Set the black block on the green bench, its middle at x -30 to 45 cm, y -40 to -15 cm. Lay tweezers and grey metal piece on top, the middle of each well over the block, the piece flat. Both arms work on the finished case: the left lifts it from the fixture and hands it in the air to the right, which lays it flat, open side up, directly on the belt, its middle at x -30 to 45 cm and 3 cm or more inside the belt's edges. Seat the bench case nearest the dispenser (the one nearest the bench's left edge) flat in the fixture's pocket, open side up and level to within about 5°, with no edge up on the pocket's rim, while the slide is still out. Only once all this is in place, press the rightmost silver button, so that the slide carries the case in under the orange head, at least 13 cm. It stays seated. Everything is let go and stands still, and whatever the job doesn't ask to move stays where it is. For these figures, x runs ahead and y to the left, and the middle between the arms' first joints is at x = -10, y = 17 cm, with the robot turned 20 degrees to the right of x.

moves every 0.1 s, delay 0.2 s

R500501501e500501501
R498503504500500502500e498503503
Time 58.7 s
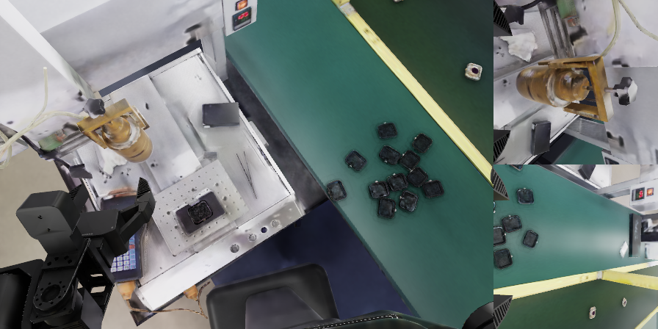C575 R613635292454559566581498558094e628638185 L443636278492559580599498512095e410639175

R495505508500499505500e496507507
R494508512500499507500e494511510
R491511516500499509500e492514514
R486514521500498510500e490517517
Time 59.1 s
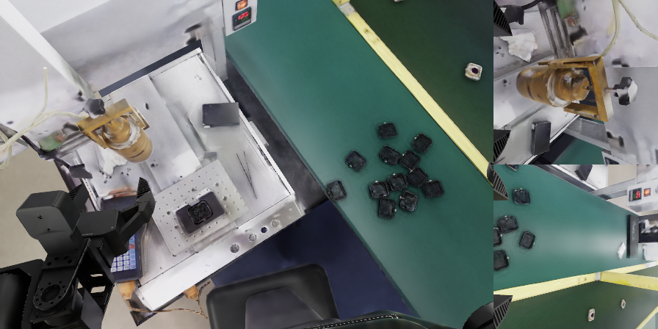C575 R612636294452558566581500559094e628639186 L443636278492559580599498512095e410639175

R482517525500497511500e488519521
R476520528500496512500e485520524
R469522530499495513500e483520527
R461524532499493513500e482519531
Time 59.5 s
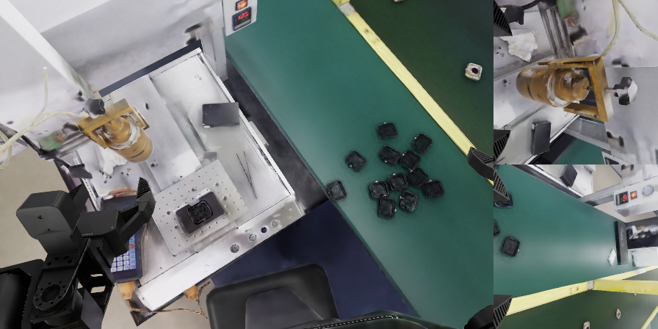C575 R606642304442549565578511562094e624646195 L443636278492559580599498512095e410639175

R452525534499492512500e480518534
R444525534498491511500e478517538
R434523533497489510500e477514541
R426522531497487508500e475511543
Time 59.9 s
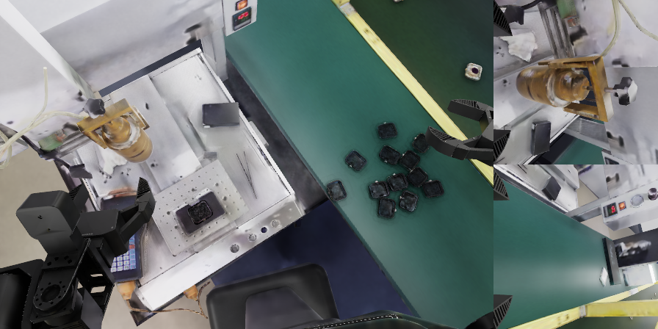C575 R590652318428539558569524569094e617653208 L443636278492559580599498512095e410639175

R419520527498485506500e473508544
R413518522498484504500e472505544
R411517516499483501500e472501543
R410515510500483498500e472497542
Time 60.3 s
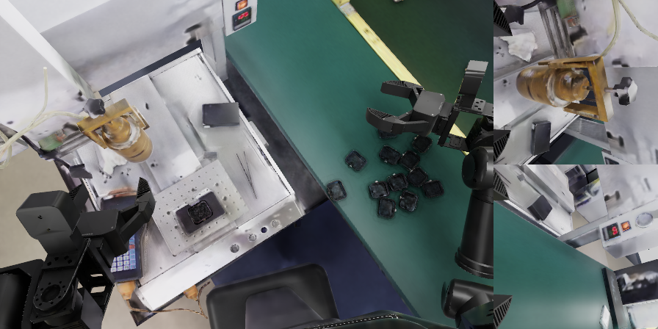C575 R565660330417533545555532577094e609658223 L443636278492559580599498512095e410639175

R411514504501483496500e472494541
R414513499502482494500e472491540
R421515495503482492500e473488539
R429516492504483490500e474485536
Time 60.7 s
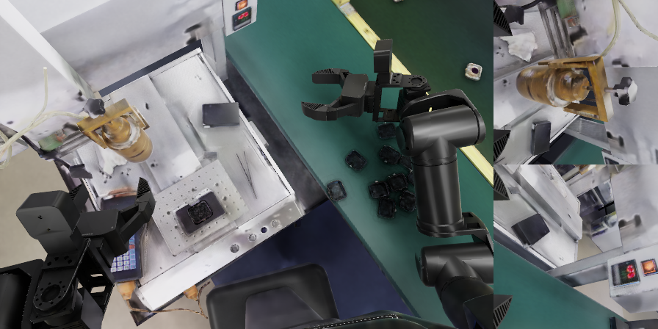C575 R529667336410535524536531588094e598657240 L443636278492559580599498512095e410639175

R438518490505484488500e476484532
R447518490507485487500e477482530
R457518491508487487500e479482526
R467519493508488486500e481482523
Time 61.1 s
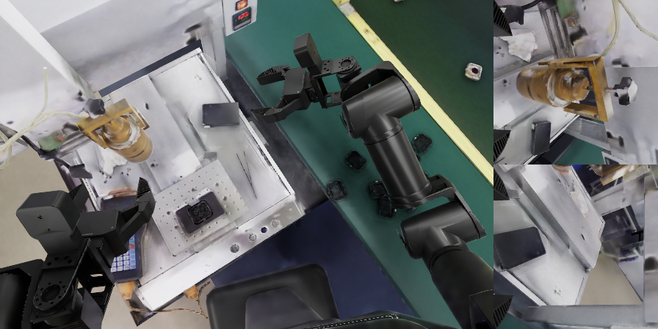C575 R497674334413550503515521597094e587650257 L443636278492559580599498512095e410639175

R475518496508489487500e483482521
R482516498507490488500e485482519
R488516501507492488500e487484515
R492513503507494490500e489486512
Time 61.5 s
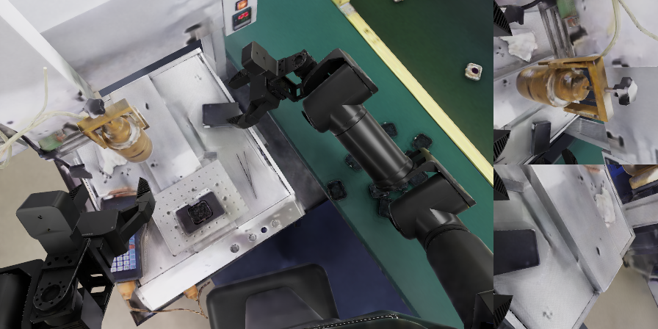C575 R485682332424565495502509600094e580643266 L443636278492559580599498512095e410639175

R495510502505495492500e492489509
R498507503504497494500e494492506
R499503502502498497500e497495504
Re499498501
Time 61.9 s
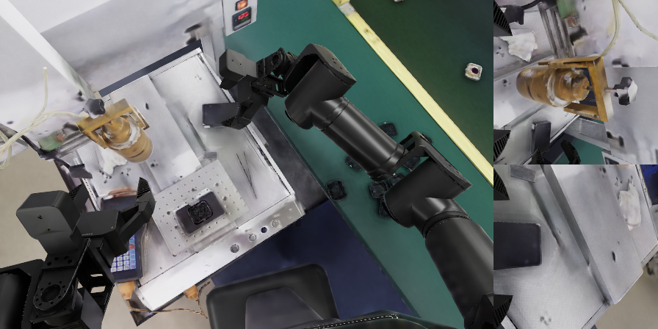C575 R482687333434575495494501600094e576638271 L443636278492559580599498512095e410639175

hold
hold
hold
hold
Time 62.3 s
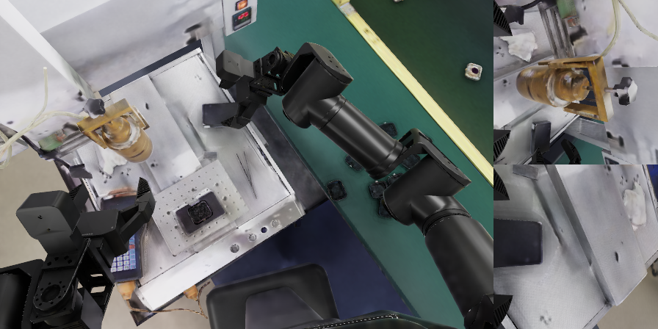C575 R482687334436577495493500600094e576637272 L443636278492559580599498512095e410639175

R500504498501500496490
R501507498501500493490
R499505496501499494491
R500505498501500495500
R501506498500500495500
R500505498500500495500e498491507
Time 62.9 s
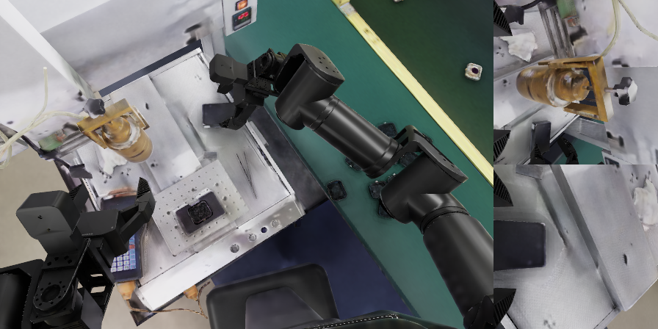C575 R482690333442581496493500600084e574636273 L443636278492559580599498512095e410639175

R501504499501500496500e499491507
R501504501501500497500
R499504500
R498503500
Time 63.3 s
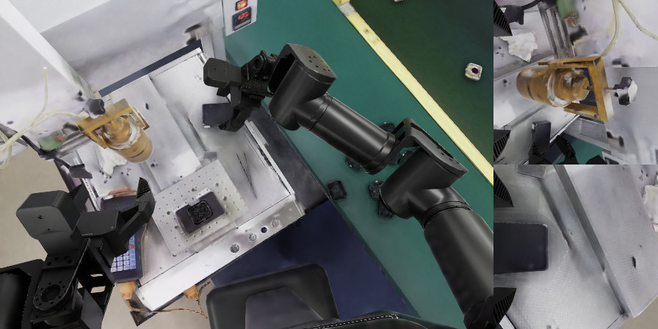C575 R482691332447585496493500600084e573634275 L443636278492559580599498512095e410639175

R499503500
R499503500
R498503499
R498503499e502495504
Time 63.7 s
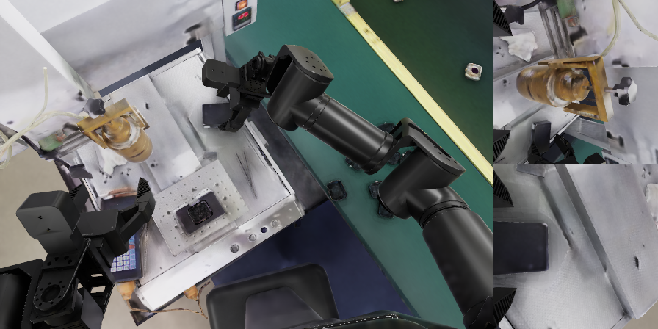C575 R481692332447585496493500600084e572633275 L443636278492559580599498512095e410639175

R499503499e503494504
R502502503
R500503501
R499503500
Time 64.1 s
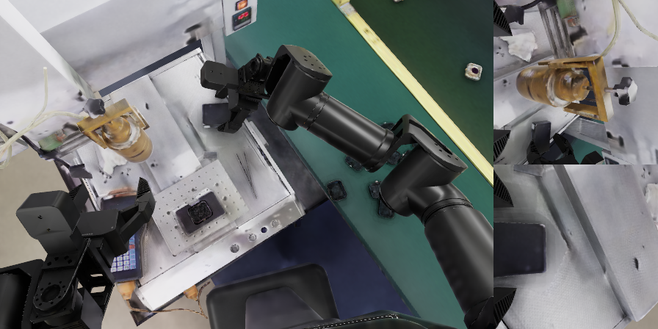C575 R481693332447585496493500600084e572632276 L443636278492559580599498512095e410639175

R498503499
R498503500
R498503499
R499503500e502496503
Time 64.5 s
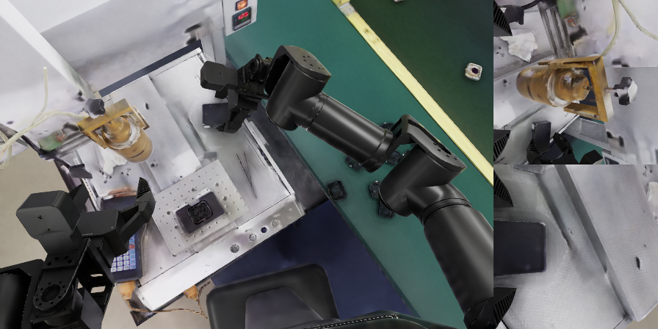C575 R480694332447585496493500600084e572632276 L443636278492559580599498512095e410639175

R500502500e502495503
R503501502
hold
hold
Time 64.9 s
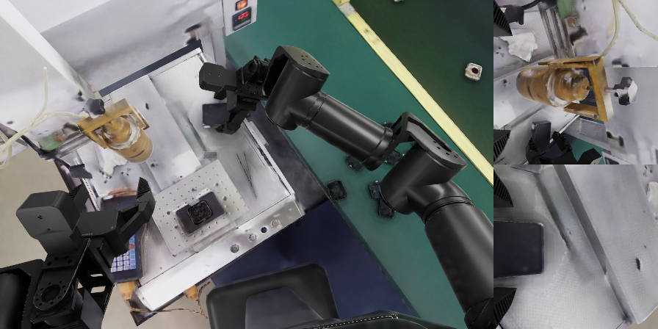C575 R480695332447585496493500600084e572631276 L443636278492559580599498512095e410639175

hold
hold
R500500500500500500463
R500500500500500500463
R500500500500500500470
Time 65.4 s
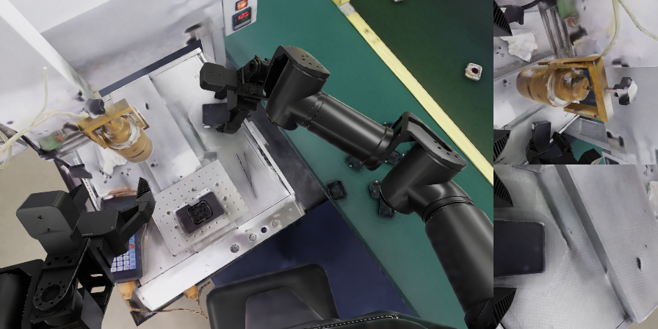C575 R480695332447585496493500600081e572631276 L443636278492559580599498512095e410639175

R500500500500500500487
R500500500500500500488
R500500500500500500488
R508487500
R515475501
R517466504
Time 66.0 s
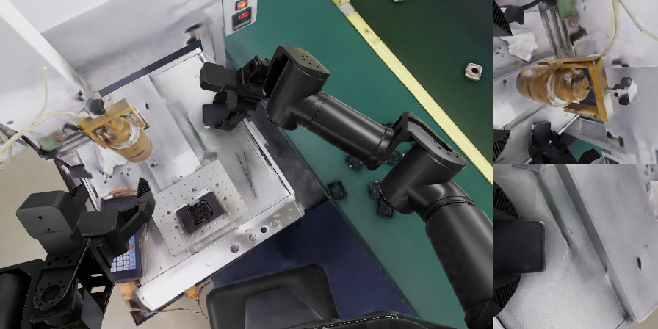C575 R481695332448585496493500600060e573631276 L443636278492559580599498512095e410639175

R516464504
R517469505
R518474506
R510484504
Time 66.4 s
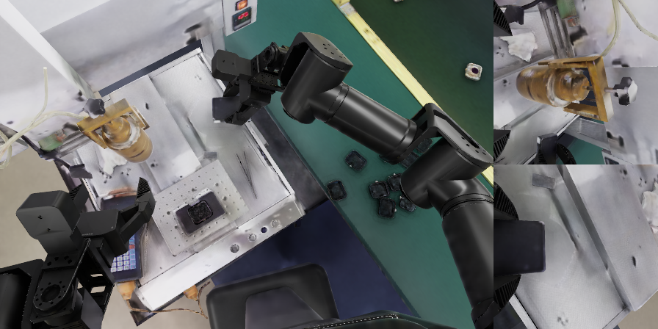C575 R488683332448585496493501600060e581628278 L443636278492559580599498512095e410639175

R502492503
R498497500
R499497500
R499497500
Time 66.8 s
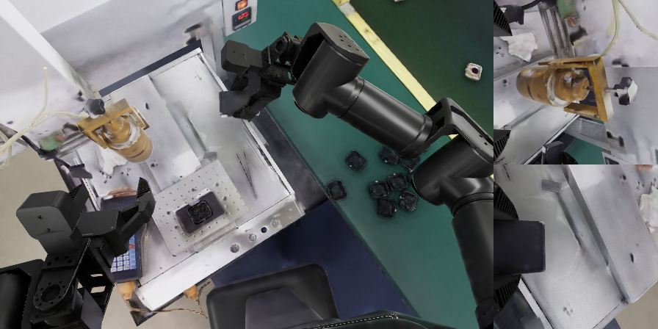C575 R492679333448585496493500600060e585626279 L443636278492559580599498512095e410639175

R499497501
R500498501
hold
hold
hold
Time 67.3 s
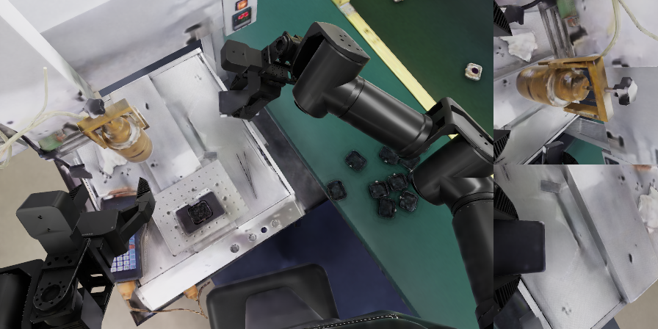C575 R492678333447585496493500600060e585626279 L443636278492559580599498512095e410639175

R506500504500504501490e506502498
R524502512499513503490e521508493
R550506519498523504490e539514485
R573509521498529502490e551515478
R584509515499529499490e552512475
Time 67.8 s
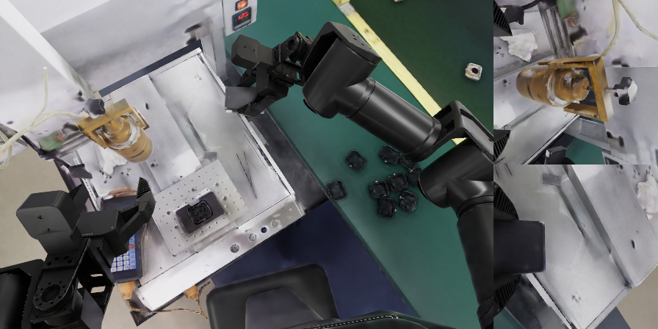C575 R496678335445584501502500600060e588627278 L443636278492559580599498512095e410639175

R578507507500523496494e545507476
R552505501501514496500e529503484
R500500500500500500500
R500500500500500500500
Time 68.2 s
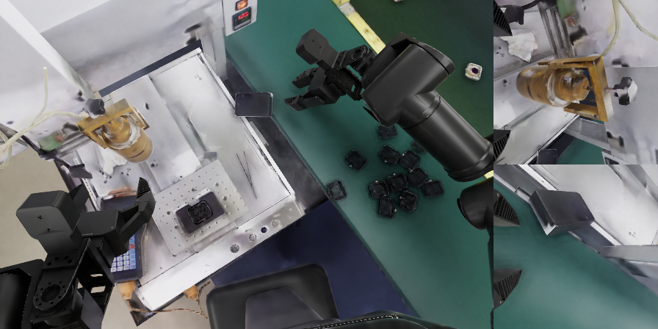C575 R530681342451584522542500591048e608632268 L443636278492559580599498512095e410639175

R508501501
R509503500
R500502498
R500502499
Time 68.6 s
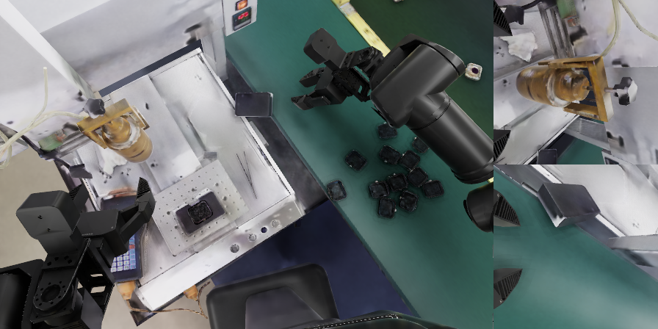C575 R532680342452584524544499590047e610631267 L443636278492559580599498512095e410639175

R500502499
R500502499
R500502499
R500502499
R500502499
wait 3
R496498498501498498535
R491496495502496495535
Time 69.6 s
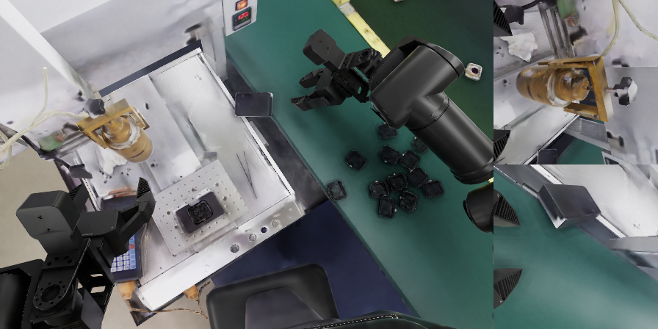C575 R532681342452585524544499590047e610631267 L443636278492559580599498512095e410639175

R490494496503497497526
R489493496503497497510
R490494495503496495500
R486491495504494495500
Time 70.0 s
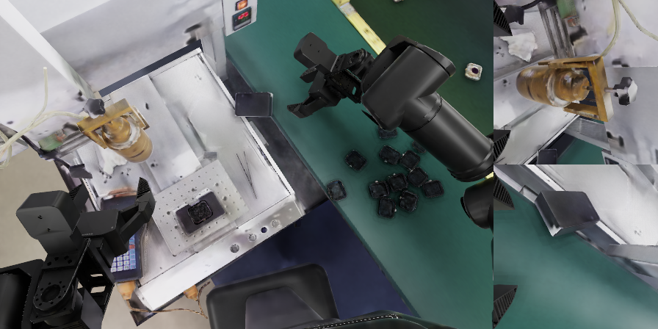C575 R530680340455586524541496591080e608631269 L443636278492559580599498512095e410639175

R487492495503495495500
R490494496502496496500
R489495496503496496500
R488497497504496495500
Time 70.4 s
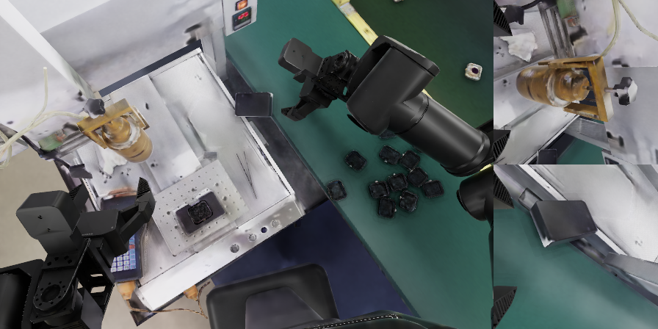C575 R525678338461589524535490593082e605628272 L443636278492559580599498512095e410639175

R484497496504495495500
R485497496503495495500e489486511
R490497498502496496500e493488509
R492498502503497496500
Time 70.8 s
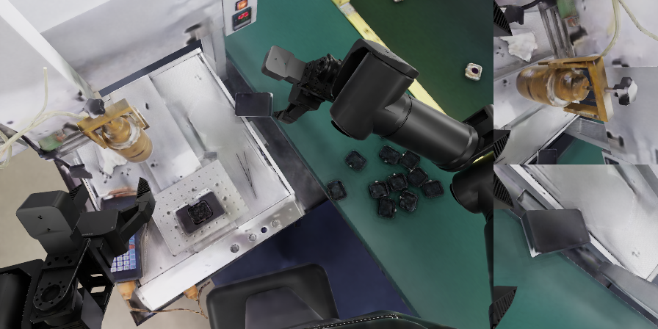C575 R520678336466590526528484595082e601626276 L443636278492559580599498512095e410639175

R489502499503497496500
R486503498503496495500
R487502500503496495500
R489501500503496496500
